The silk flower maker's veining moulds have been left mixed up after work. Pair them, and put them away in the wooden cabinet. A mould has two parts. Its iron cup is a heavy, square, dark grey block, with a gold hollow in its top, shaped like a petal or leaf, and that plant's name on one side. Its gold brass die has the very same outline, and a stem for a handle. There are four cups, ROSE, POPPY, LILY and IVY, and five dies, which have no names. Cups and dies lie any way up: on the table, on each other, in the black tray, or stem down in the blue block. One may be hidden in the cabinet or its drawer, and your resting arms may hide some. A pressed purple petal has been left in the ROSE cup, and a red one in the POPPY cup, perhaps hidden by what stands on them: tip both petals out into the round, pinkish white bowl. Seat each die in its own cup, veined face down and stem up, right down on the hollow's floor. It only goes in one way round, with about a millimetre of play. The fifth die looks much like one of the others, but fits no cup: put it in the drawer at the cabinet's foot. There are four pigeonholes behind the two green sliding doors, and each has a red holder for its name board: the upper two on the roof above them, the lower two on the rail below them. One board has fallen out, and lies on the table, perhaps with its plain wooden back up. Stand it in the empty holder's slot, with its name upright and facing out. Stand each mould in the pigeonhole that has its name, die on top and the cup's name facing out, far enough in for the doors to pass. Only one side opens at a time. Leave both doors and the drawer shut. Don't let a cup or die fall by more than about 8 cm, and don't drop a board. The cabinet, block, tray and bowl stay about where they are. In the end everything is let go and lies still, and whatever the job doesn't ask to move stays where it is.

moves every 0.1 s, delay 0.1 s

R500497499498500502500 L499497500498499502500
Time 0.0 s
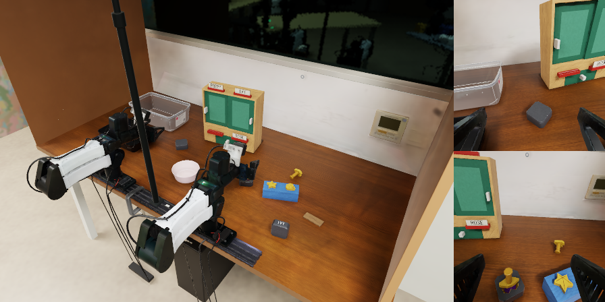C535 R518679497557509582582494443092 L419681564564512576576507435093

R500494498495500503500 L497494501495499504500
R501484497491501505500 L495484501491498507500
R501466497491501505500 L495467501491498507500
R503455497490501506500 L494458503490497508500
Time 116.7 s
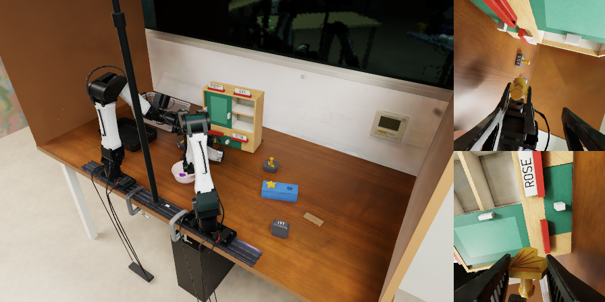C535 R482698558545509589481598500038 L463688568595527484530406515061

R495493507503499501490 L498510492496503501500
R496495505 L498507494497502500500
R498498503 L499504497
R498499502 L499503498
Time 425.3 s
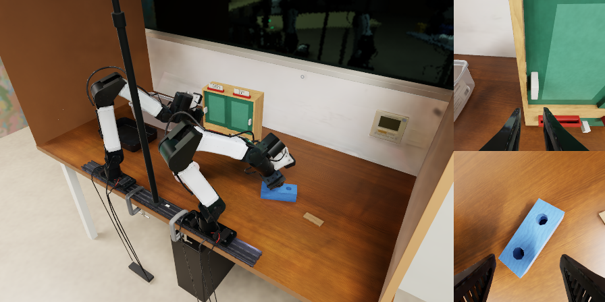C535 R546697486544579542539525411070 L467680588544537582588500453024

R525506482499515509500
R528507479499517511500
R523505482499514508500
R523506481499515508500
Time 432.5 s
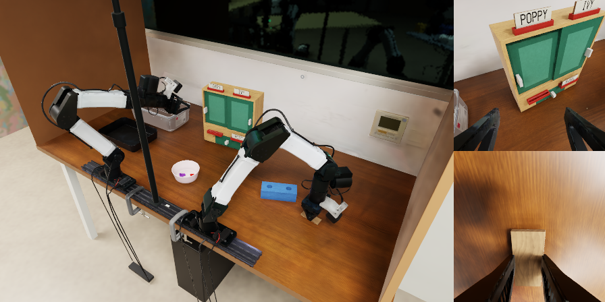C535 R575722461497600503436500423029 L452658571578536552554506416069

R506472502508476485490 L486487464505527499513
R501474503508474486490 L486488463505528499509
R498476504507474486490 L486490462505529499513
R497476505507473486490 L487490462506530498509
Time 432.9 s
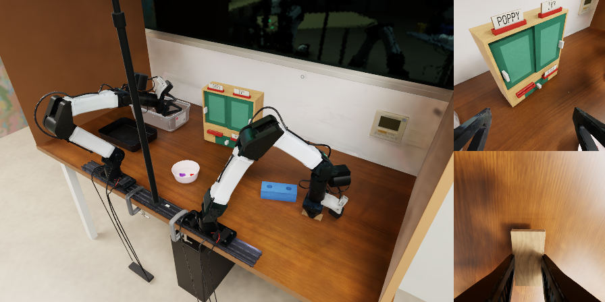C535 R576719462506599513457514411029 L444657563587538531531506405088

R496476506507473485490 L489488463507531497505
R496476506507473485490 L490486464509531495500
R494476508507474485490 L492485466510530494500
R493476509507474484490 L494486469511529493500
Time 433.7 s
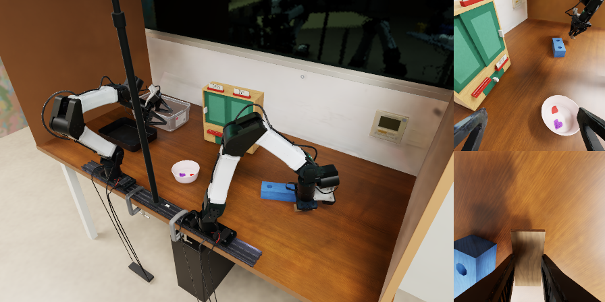C535 R568714466515593533505532405029 L438663547591539488485504401092

R487477512507474483490 L503500486512521492500
R488477513508474482490 L505503488512521492500
R487478513508474481490 L506507490511520492500
R485478514508474481490 L508508491511518491500
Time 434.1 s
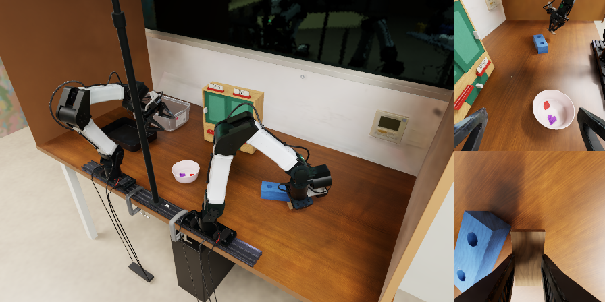C535 R563712470516589543532537413029 L438669543588539472466507406092

R483478515508474481490 L508507493510515491500
R483478517509474481490 L507507493508512492500
R482479517509475481490 L505502494505508494500
R481479518509475480490 L503498494502505495500
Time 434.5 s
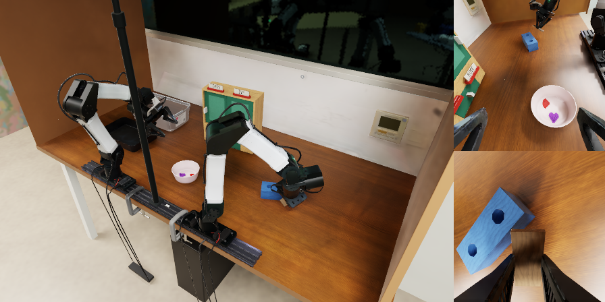C535 R556709474515583554556538426029 L439674542584538463454515412092

R480479519509475480490 L502495494501504496500
R479479519509475480490 L502495494500503496500
R478480520510475480490 L502495495500502496500
R477480521510475479490 L502494495499502497500
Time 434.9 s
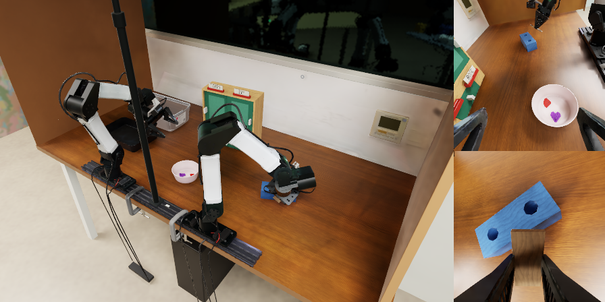C535 R549707478513576564575534444029 L440675542584538462452518414092

R476480522510475479490 L501495495499502497500
R475480522511475479490 L501496497
R474481522511475479490 L500498499
R473482522511475479490 L500499499
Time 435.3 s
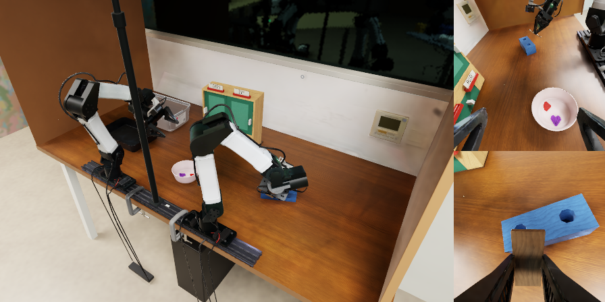C535 R541704483508568573590526465029 L440673541584536460452519415092

R472481522512476479490
R472481522512477479490
R471481522513477479490
R471482522513477479490
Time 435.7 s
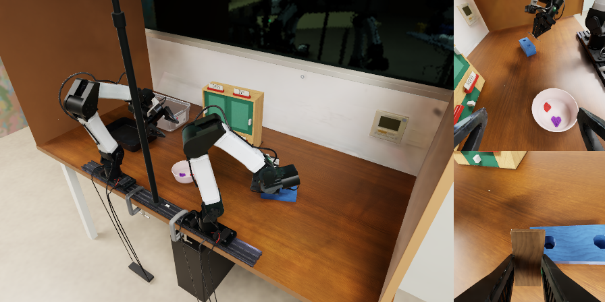C535 R532701489501560580598513489029 L440673541585535460451520415092

R470482521514478479490
R469483521514478480490
R468483520514479481490
R468483520514479481490
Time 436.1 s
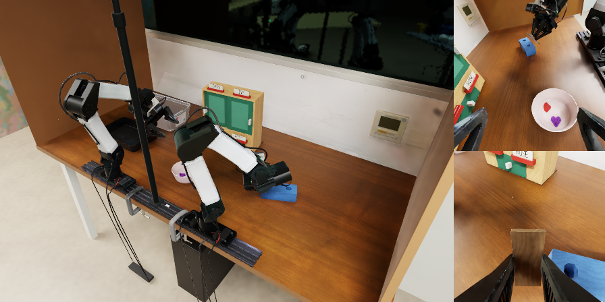C535 R522699495492551585599496511029 L440673541585535460451519415092

R468483520515480481490
R467483520515480482490
R466484519515481484490
R465485518515481484490
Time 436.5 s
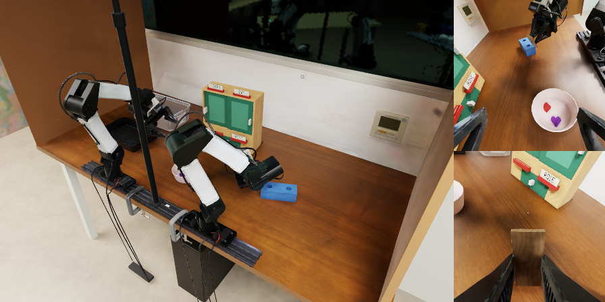C535 R513696502483542589592475529029 L440673541585535460451519415092

R467486516514482486490
R470487513512485488490
R475489511510487490490
R483491506507492494490
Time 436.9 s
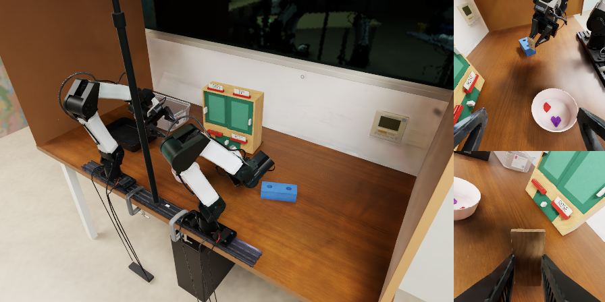C535 R504693507473534590580457541029 L440673541585535460451519415092

R486492505506493496490
R486492505506494495490
R486492505506494495490
R486492504505494497490
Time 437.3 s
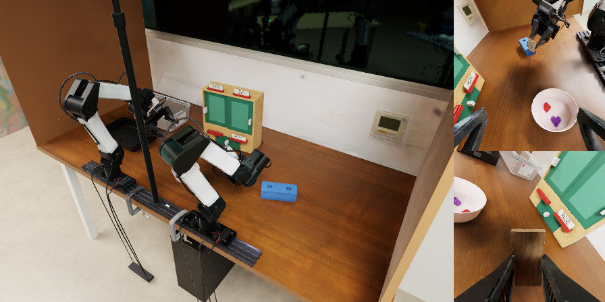C535 R500692509469531590574449544029 L440673541585535460451519415092

R487493504505495497490
R488492505505495497490
R488493504504495498490
R491494503503496499490
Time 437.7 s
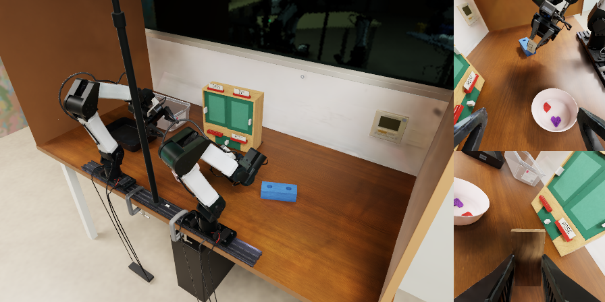C535 R497691511466529589570444545029 L440673541585535460451519415092

R493495501503497499490
R494496500
R495496500
R495496500
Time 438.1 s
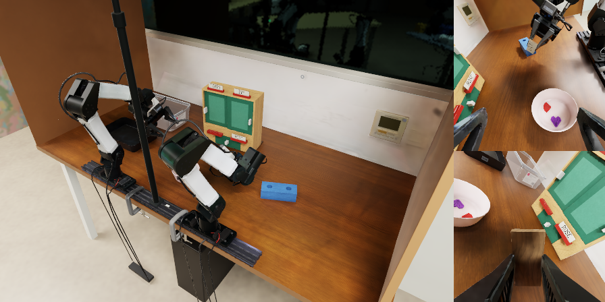C535 R497691511464528589568443545029 L440673541585535460451519415092

R495496500
R496496500
R498496500
R499497500
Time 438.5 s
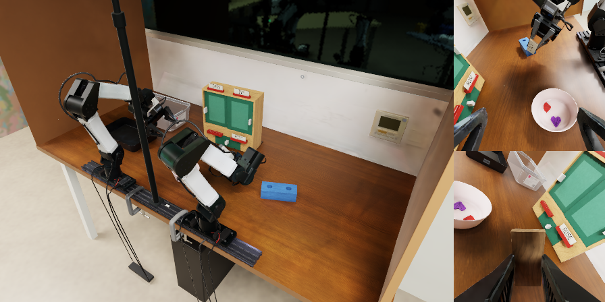C535 R495691511463527589568443546029 L440673541585535460451519415092

hold
hold
R490498506504495496490
R480496511509490491490
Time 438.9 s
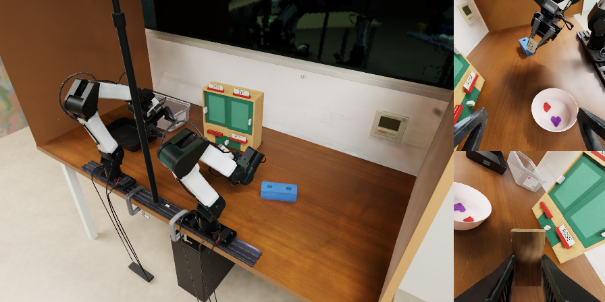C535 R495689512462525589565439545029 L440673541585535460451519415092

R473497514510488490490
R472501513509488492490
R473502514508488492490
R475503514508489492490
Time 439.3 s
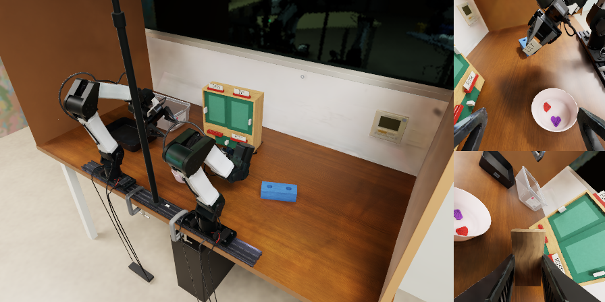C535 R484685517449516584546423543029 L440673541585535460451519415092

R476502515509490491490
R477503516510491490490
R478503516511491489490
R479502518513492488490
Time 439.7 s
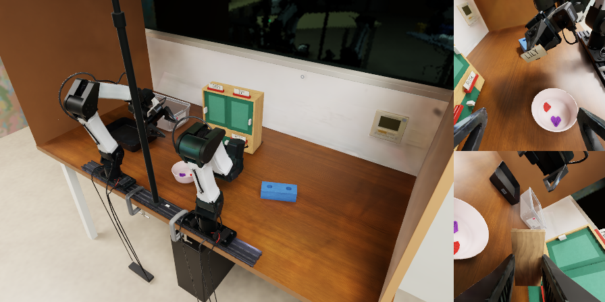C535 R473684521436510577531413538029 L440673541585535460451519415092

R480498520515492487490
R481495522517492487490
R483492524519492487490
R483492525520491487490
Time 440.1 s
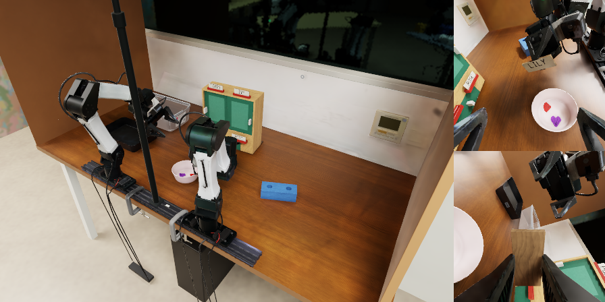C535 R464683524427506568518406528029 L440673541585535460451519415092

R482492524521491488490
R482492523521491488490
R489495517515495491490
R491495516515496492490
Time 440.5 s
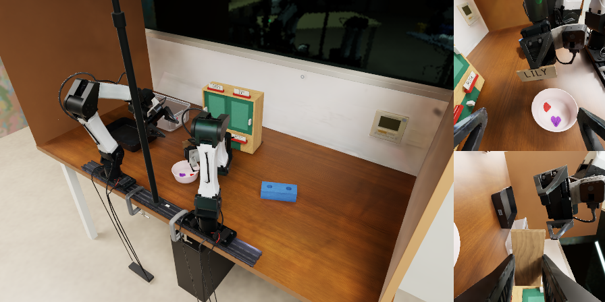C535 R457682529420502560505401511029 L440673541585535460451519415092

R491494516515495492490
R490496517514495493490
R492495515513496494490
R494497513511497495490
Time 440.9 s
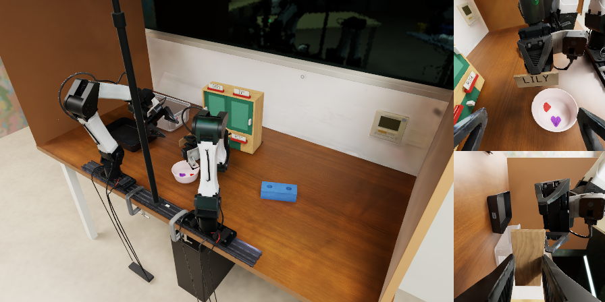C535 R453680531416500554499400499029 L440673541585535460451519415092

R497497512509499496490
R498497512509499496490
R497497513509499496490
R496497513510498496490
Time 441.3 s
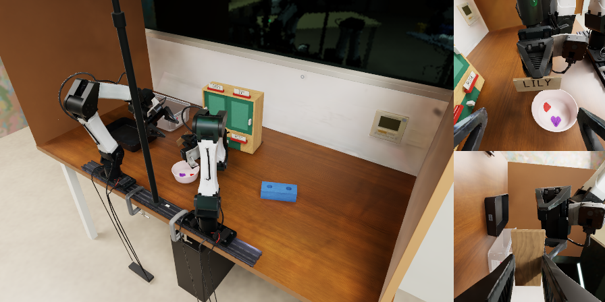C535 R451679532413499550496400491029 L440673541585535460451519415092

R496497513510498496490
R498498512508500497490
R500498511506501497490
R502499510504502498490
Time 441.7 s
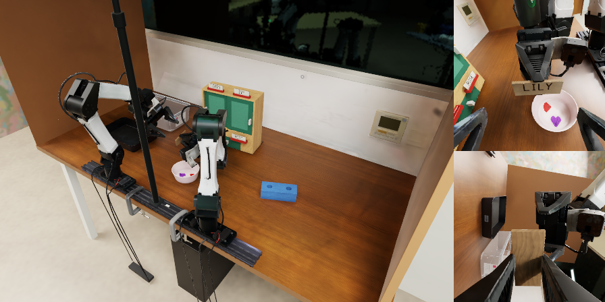C535 R449679533412498547494401486029 L440673541585535460451519415092

R503498511504502498490
R503498510504502499490
R503497510503502499490
R502500508
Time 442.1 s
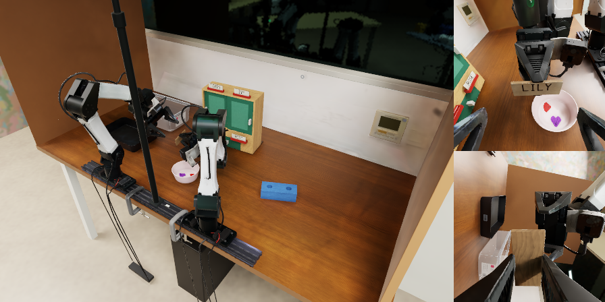C535 R449679534412498547493402483029 L440673541585535460451519415092

R502500506
R502501504
R501501503
R501501502
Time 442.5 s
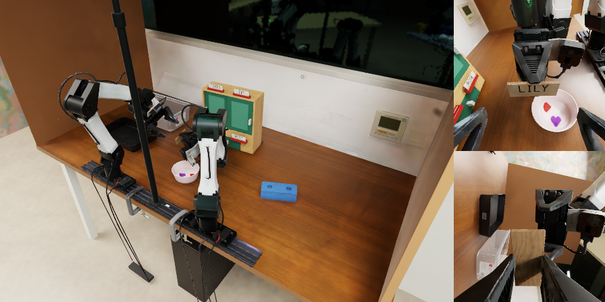C535 R449679535412498547493402482029 L440673541585535460451519415092

R501500502
hold
hold
hold
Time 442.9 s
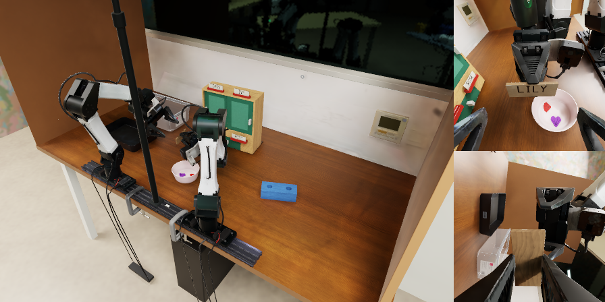C535 R449679535412498548493402482029 L440673541585535460451519415092

hold
L503501499
L506502497499500500500
L510505494
L512506493496498501500
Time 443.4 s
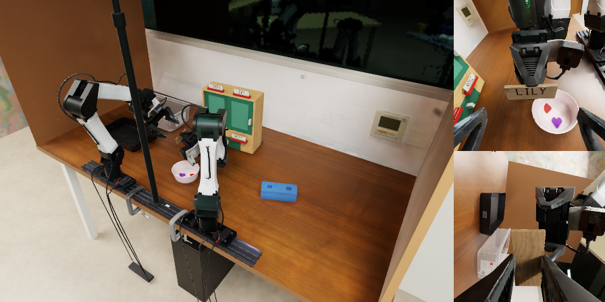C535 R449679535412498548493402482029 L442674540585535459451522416092

L513507492494498502500
L512507492493497503500
L507506495493497504500
L506505496493497504500
